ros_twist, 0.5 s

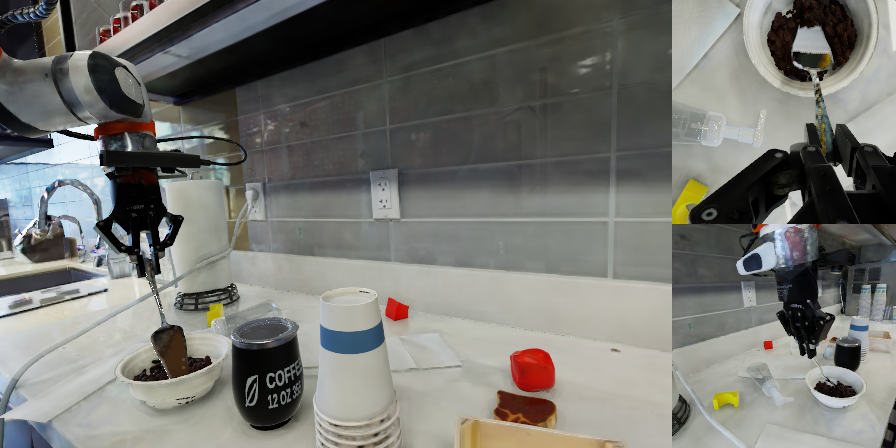R 311 -302 173, -20 1 -98, -2 100 1, 19. Camera -326 -139 283, 73 -68 -9, -68 -73 -6

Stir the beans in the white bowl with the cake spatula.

twist: {linear: {x: 0.000, y: 0.000, z: 0.000}, angular: {x: 0.00, y: 0.00, z: 0.00}}
gripper: {position: 0.000}
